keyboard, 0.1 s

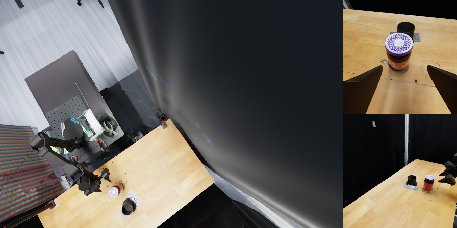R -443 1126 -284, 51 66 -54, -72 -2 -70, 81. Camera 1264, 0 98 18, 100 0 0

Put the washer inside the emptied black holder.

> a25 f3 w6 i2 e1 j3 x8
